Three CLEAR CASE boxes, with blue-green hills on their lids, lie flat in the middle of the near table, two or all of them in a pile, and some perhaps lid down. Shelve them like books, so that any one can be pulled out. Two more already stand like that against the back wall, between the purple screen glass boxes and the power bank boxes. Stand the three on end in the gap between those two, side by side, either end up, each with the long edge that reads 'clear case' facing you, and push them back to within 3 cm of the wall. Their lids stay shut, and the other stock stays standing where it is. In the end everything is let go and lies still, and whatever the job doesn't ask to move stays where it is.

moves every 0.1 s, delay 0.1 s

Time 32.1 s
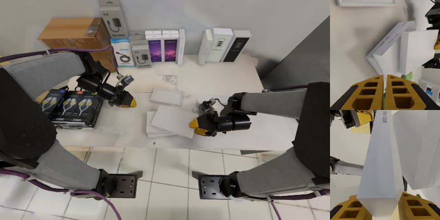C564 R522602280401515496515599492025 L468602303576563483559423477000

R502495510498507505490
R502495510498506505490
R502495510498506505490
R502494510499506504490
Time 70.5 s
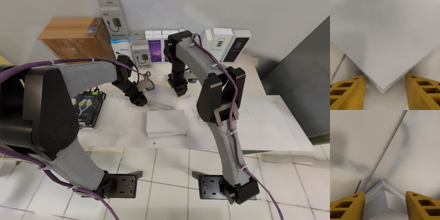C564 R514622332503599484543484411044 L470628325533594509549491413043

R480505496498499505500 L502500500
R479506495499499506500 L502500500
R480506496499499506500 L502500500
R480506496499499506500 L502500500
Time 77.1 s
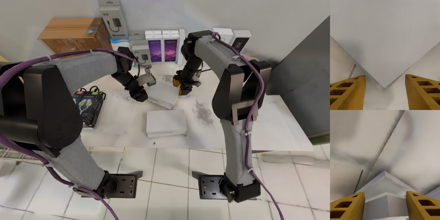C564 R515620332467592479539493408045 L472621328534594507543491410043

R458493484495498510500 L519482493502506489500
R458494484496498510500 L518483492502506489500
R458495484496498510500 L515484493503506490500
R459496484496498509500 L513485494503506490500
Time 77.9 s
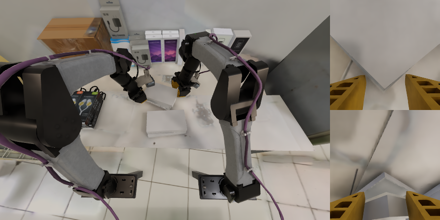C564 R513621331468592476538490408045 L470623327534594505543489410043

R471497490498498507500 L513485498504504492500
R473498491498499507500 L512485498503504493500
R478498492498499505500 L506486499503503496500
R478497493498499506500 L507486499504503495500
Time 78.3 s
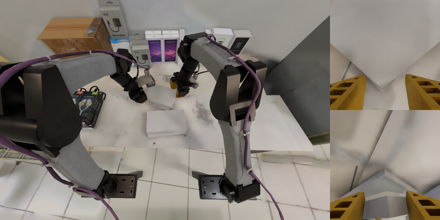C564 R512621330467592476539490409045 L472622326536593505542488410044

R478497493498499506500 L507486499504503495500
R478497493498499506500 L507486499504503495500
R478497493498499506500 L508486499504503495500
R478497493498499506500 L507486499504503495500
R478497493498499506500 L507486499503503495500
R478497493498499506500 L508486499503503495500
R478497493498499506500 L508486499504503495500
R478497493498499506500 L508486499504503495500
R478497493498499506500 L508486499504503495500
R478497493498499506500 L507486499503503495500
R478497493498499506500 L507486499503503495500
R500500500500500500500 L500500500500500500500
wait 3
R499504499 L500500500
R500507500 L500501500
R501511499 L500502500
R501514499 L500503500
R501514499 L496503499
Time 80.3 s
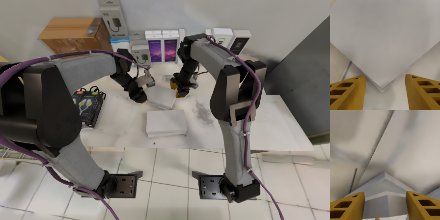C564 R512624330467591476540490409045 L472622327536593505542489410044

R501510500 L492504497501501500500
R503505501500503500500 L487504495
R505504503498505500500 L484504494501502501500
R505503503498505500500 L481505493
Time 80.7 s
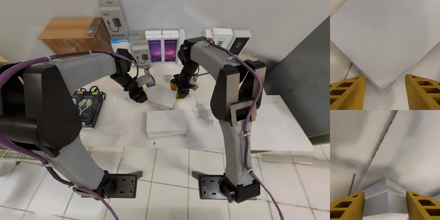C564 R512624330467591477540491409045 L472622327538592505540489409044

R505503503498504500500 L478505492
R505503503498504500500 L476507491500501504500
R505503503498504500500 L475508491500500505500
R505504503498504499500 L476512491500500506500
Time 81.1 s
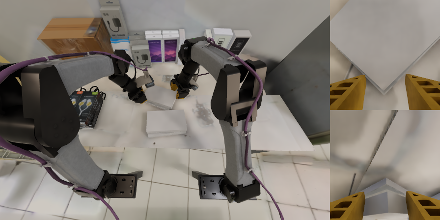C564 R512624330466591476539491408045 L472622327543590507536490407044

R505504503498504499500 L476514491499499507500
R505504502498504499500 L476514491498498508500
R505504502498504499500 L478516492497497508500
R505504502499503499500 L480518492497497508500
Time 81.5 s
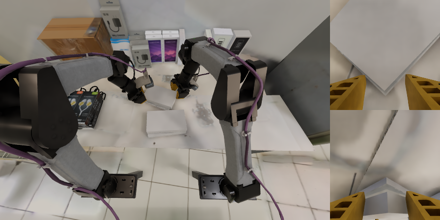C564 R512624330465591476538491408045 L472623327543590508534491406044

R505504502 L482519492497497508500
R504504501 L485519492496497508500
R504505501 L484519491496497509500
R504505501 L484518492495497509500
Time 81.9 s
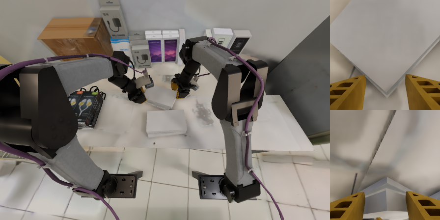C564 R512624331464590477536490407045 L472623328544589509534493406044

R504505501 L483518491495497509500
R503505501 L483518490495497509500
R503505500 L483518490495497509500
R503504500 L483518490495497509500
R503504500 L484516491495497509500
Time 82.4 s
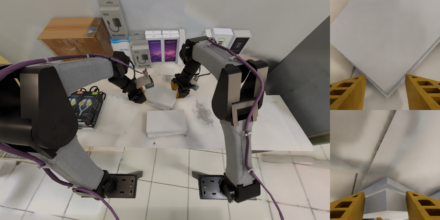C564 R513624331464590477536490407045 L472623328544589509534493406044

R503504500 L484516491495497509500
R503504500 L484515492495497508500
R502504500 L484512493495497507500
R502504500 L486509495496497507500
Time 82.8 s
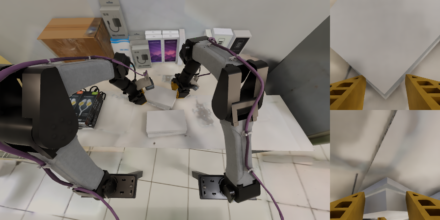C564 R513624331464590477536491407044 L472626326542590508534492406044

R502504499 L487506497497497506500
R503504499 L487506497497497506500
R502504499 L488505497497497505500
R502503499 L489505497497497505500
R502503499 L491505496497498504500
R502502498 L491505496497498504500
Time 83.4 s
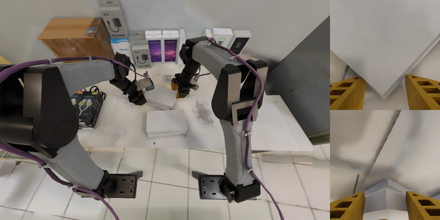C564 R513625331465591478536491407044 L471626326542591508534493406044

R501501498 L491505496497498504500
R501500497 L491505497497498504500
R501500497 L491505496497498504500
R501500497 L491505497497498504500
R501500497 L491505496497498504500
R501500497 L491505497497498504500
R501499497 L491505497497498504500
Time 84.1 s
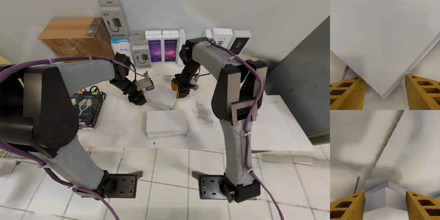C564 R513625331465591478536491407044 L471626326541591508534493406043

R501499498 L491505496497498504500
R501499498 L491505497497498504500
R501499498 L491505496497498504500
R500499498 L491501497497498503500
R500499498 L490497497498498503500
R501499498 L488495496498498502500
R501499498 L486493495498498501500
R501499498 L482494494
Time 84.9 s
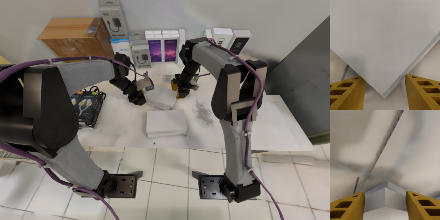C564 R513625331465591477536491407044 L471626326541591508534493406043

R500499498 L479494492499498500500
R500499498 L487492496
R500499498 L497491502505502496500
L500492503506502495500
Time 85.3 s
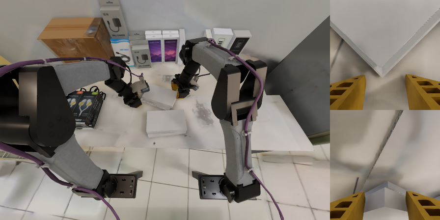C564 R513625331465591477536490407044 L465628323537593504538488408043

L502494504506502495500
L504496504506501495500
L507497505505501496500
L509497506505501496500
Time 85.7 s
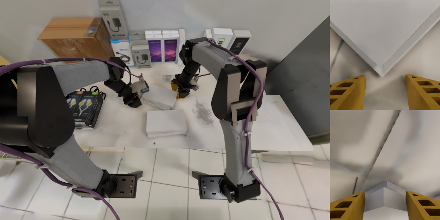C564 R513625331465591477536490407044 L465628323538592505538489408043

L509497506505501496500
L508497507505501496500
L508497507505501496500
L508497507505501496500
L508497507505501496500
L507497507505501496500
L508497507505501496500
L508497507505501496500
L508497507505501496500
L507497507505501496500
L508497507505501496500
L508497507505501496500
L508497507505501496500
L508497507505501496500
R500503499 L505498504505501496500
R499506499 L502499501505501496500
R492506496 L503499501505501496500
R486503496500500502500 L504499501504501496500
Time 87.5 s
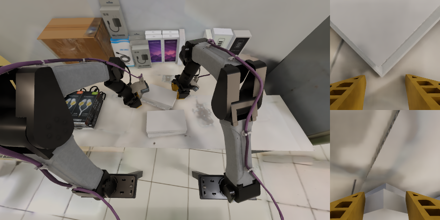C564 R513626330466591476536489407044 L465628323538592506538491408043

R481500495 L504499501503502496500
R476497494501499503500 L504499501503502496500
R471495492501498505500 L509498502504503494500
R467492491500498507500 L515497502504503492500
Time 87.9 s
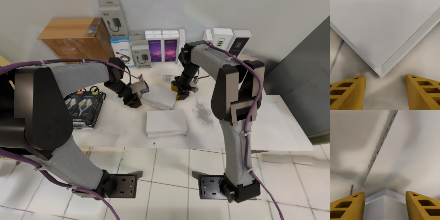C564 R512628329467591475535488407044 L465628323538592506538491408043

R461487490500498510500 L519496503504504490500
R456482490500498513500 L523495504505505488500
R451478489500497516500 L527494504506506487500
R446475487500497518500 L531493504506506485500
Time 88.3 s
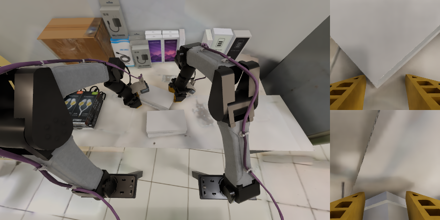C564 R509629328467591474536486408044 L465628323539592507538491408043

R441472485499496520500 L534492504506507484500
R435469482499496522500 L537491505506508483500
R436469483499496522500 L537491505506508483500
R437470483499496522500 L537491505506507483500
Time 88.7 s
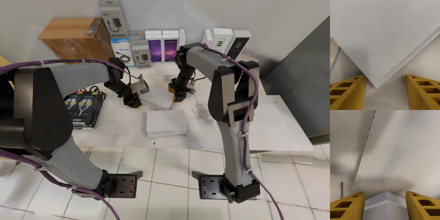C564 R509629327468591473535486408044 L465628323539592507538491408043

R436470484500495522500 L537491504506507483500
R436470484500495522500 L537491504506508483500
R436470485500495522500 L537491504506508483500
R436470485500495522500 L537491504506508483500
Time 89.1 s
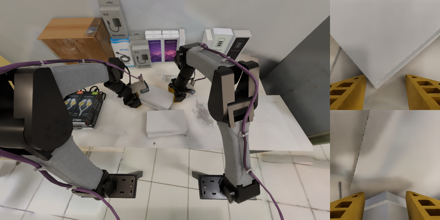C564 R509629327468591473535485408044 L465628323539592507539491408043

R436470485501495522500 L537491504506508483500
R436470485501495522500 L537491504506508483500
R436470485501495522500 L537491504506508483500
R436470486501494523500 L538491504506508483500
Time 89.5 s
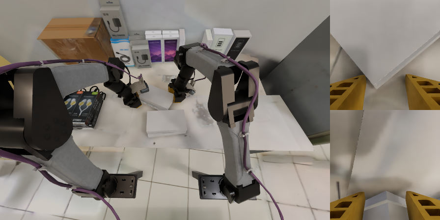C564 R509629326468591473534484407045 L464628324539592507539491408043

R445476490502495519500 L531492503505507485500
R454483493503496515500 L525494502505506488500
R462487495504497512500 L519495502504505490500
R468491497504497510500 L515496501503504492500
R471493498504497509500 L512497501503504493500
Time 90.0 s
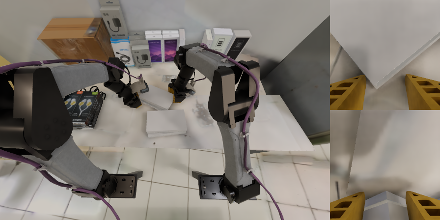C564 R509629326468591473534485407045 L464628324539592507539491408043

R476494500504497507500 L510496501503503494500
R480494502504498506500 L508496501503503495500
R483495503504498505500 L507495501503502495500
R485496504505498504500 L505495500502502496500
R487496504505498503500 L504495500502502496500
R488496505505498503500 L504495500502502497500
R491496506505498503500 L504495500502502497500
R493496508505498503500 L505495500502502497500
R494496508505498503500 L504495500502502497500
R494496508505498503500 L504495500502502497500
R493496508505498503500 L504495500502502497500
R493496508505498503500 L504495500502502497500
R493496508505498503500 L504495500502502497500
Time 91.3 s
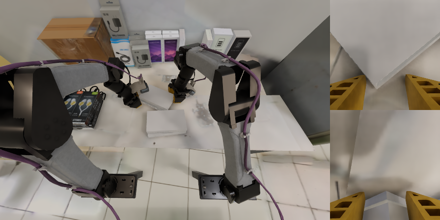C564 R509629326468591473534485407045 L464628324539592507538491408043

R493496508505498503500 L504495500502502497500
R494496508504498503500 L504495500502501497500
R494496507504499503500 L504495500501501497500
R494496507504499503500 L503495500
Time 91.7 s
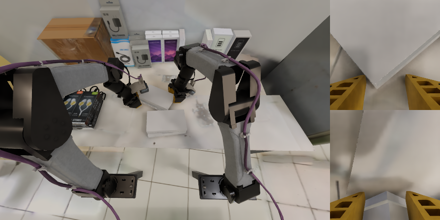C564 R509628326468591474536486408044 L464628324540591508537492408043

R494496507503500502500 L503495500
R494496507503500502500 L503495500
R494497506503500502500 L503495500
R495499504 L504496500
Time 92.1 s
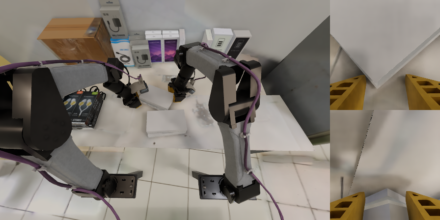C564 R509627328467591475537488408044 L464628323540591508537492408043

R496500502 L504496500
R496500502 L503496501
R496500502 L503496501
R496500501 L503496501
R497500500 L503496501
R497500500 L503496501
R497500500 L503496501
R497500500 L503496501
R497500500 L503496501
R497500500 L503496501
R497500500 L503497501
R497500500 L503497501
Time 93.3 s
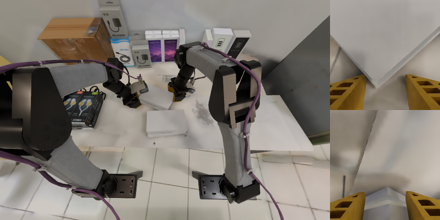C564 R509627328467591476537488408044 L464628323540591507538491408043

R497500500 L503497502
R497500500 L503497502
R499499501 L502497504
R501498501 L501498507
R502496501 L501498507
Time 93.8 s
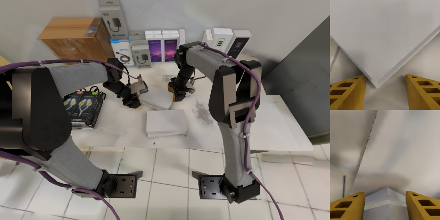C564 R509627328467591476537488408044 L464628322540591506538489408043

R502493502 L502498509503500499500
R500494501 L502501511504500499500
R499494501 L502502511505500499500
R494496499500501502500 L502502511505500499500
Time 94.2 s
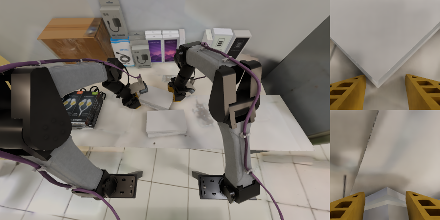C564 R508627328467591476536488408044 L464627322540592505538488408043

R489497498500500504500 L502502511505500499500
R484500496499500505500 L509502510504502496500
R479503495499499506500 L515501509504503494500
R473505493499498508500 L520500508504503492500
R467506492499498509500 L524500507504504490500
R459505490499497512500 L529499505503505488500
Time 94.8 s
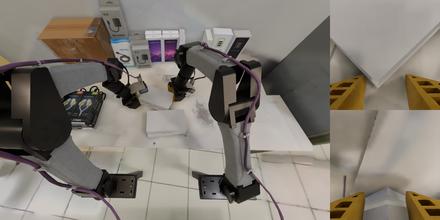C564 R509628328467591476536488408044 L464627322540592505538488408043

R451503489499496514500 L534498504503506486500
R443500488499496517500 L540497503503507484500
R435497486499495519500 L545496501503508482500
R432497486499495520500 L546496501503509481500
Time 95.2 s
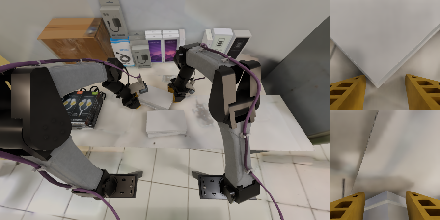C564 R508629328467591476536488407044 L464627322540592505539488409044

R430496485499495521500 L547496500503509480500
R433499485499495520500 L546496501503509481500
R436501486499495519500 L544496501503509482500
R450504488499497513500 L534498503503507486500
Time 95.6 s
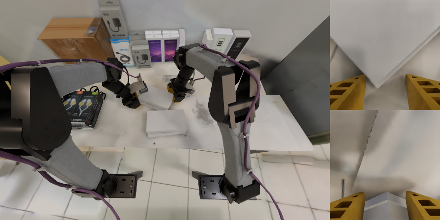C564 R508629327467591476536488407044 L464627322540592505539488409044

R462506490498498509500 L525500505504506490500
R464507490498498508500 L524500505504506490500
R470506491499498506500 L515501507504504494500
R475506492499499505500 L509502508504503496500
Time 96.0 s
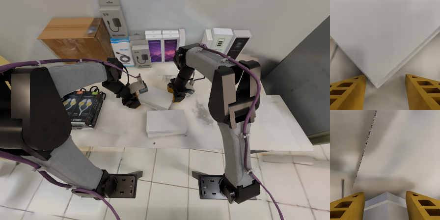C564 R508629327467591476535488407044 L463627322540592505540488409044

R479505493499499503500 L504502509505502499500
R479505493499499503500 L503502509505502499500
R483503494499499503500 L504501509505503499500
R486502495500499502500 L504500509505503499500
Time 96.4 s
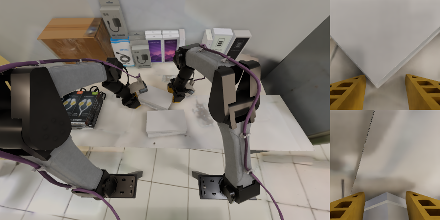C564 R508629327467591476534488407044 L463627322540592505540488409044

R488500496 L505500509505503498500
R491499496 L505499509505503499500
R493498497 L504499509505503499500
R495498498 L502499508505503498500
R497497499 L501499508505503498500
R497497499 L501499508505503498500
R497497499 L502499508504502498500
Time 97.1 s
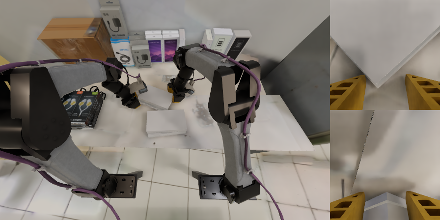C564 R508629327467591476534488407044 L463627322540592506539489409044

R497497499 L502499508504502499500
R497497499 L502499508504502499500
R497497499 L502499508504502499500
R497497499 L502499508504501499500
R497497499 L502499508504501499500
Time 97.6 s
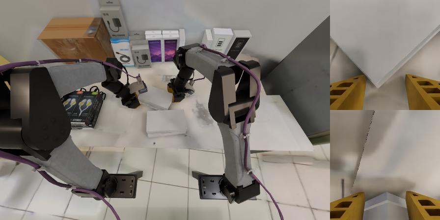C564 R508629327467591476535488407044 L463627322540592506538489408044

R497497499 L502499508503501499500
R498497499 L502500507503500499500
R498497499 L502500505
R498497499 L502501502
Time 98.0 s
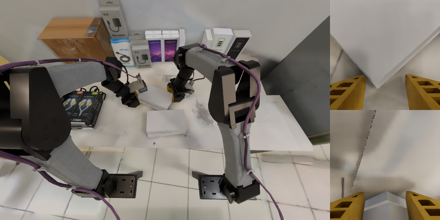C564 R508629327467591476536489407044 L463627324540591508537492408044

R498498499 L501502500
R498498499 L501502499
R498498499 L501502499
R498498499 L501502498
R499498499 L501502498
R499498499 L501502498
R498498499 L501502498
R498498499 L501502498
R499498499 L501502498
R500492500499501501500 L500496498499501499500
R501486501499503503500 L498490498499503498500
R501483501498505504500 L501486503500505498500
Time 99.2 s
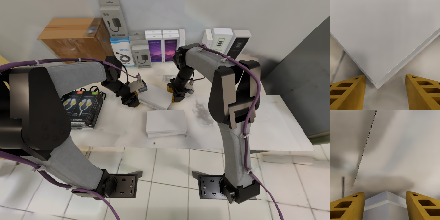C564 R507628328465591477536490407044 L464626325542590509537492407044

R502483500497507505500 L504485506500506499500
R504487497497507504500 L500495504498505503500
R503489497497507504500 L501504499496504503500
R504491496497506504500 L502512495493504503500
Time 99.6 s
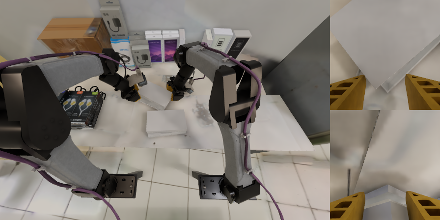C564 R506627329461589477532490406045 L465619330546588513532497405044

R504491495497505504500 L502516491492503503500
R504492496498504503500 L502517490492503503500
R504492496499503503500 L501518488493502503500
R504493496499503503500 L501518488493502504500
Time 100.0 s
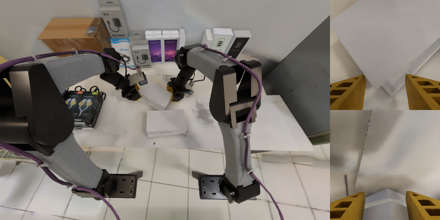C564 R506629328460588476530488405045 L466621331546588511531496405044

R504491497500503502500 L500517489493502504500
R504491497500502502500 L500516489494502504500
R504491497 L500516489493502504500
R504490496 L500516489494502504500
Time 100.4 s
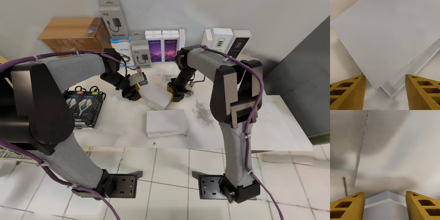C564 R506629328459588477530489405045 L466621331546588511531496405044

R504490496 L500516489494502504500
R504490496 L500514489494502504500
R503491497 L500512489495502504500
R501491499 L498510490495501504500
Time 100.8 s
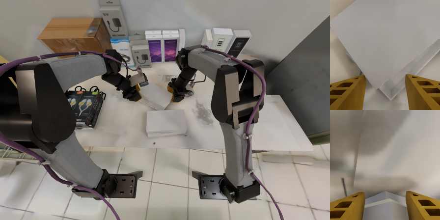C564 R507628327459588477529488405045 L467623330546588509530494405044

R499492500 L497508491495500503500
R499494500 L497506491496500502500
R499497500 L498505492496500502500
L498503492497500501500
